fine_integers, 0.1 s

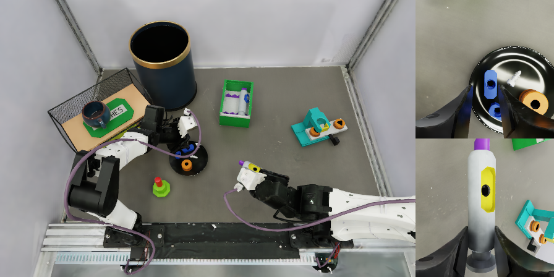R 162 -134 126, 73 32 -61, 68 -39 61, 32. L 329 143 72, 34 -69 -64, -92 -38 -8, 35. Camera -157 31 965, 48 3 -87, 1 -100 -3
16198,-13393,12601,21063,15986,12742,3197,32881,14336,7231,20644,-14446,10427,3496

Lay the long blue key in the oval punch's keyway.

16200,-13388,12613,21063,15965,12758,0,32257,13982,5951,20315,-14444,9958,3478
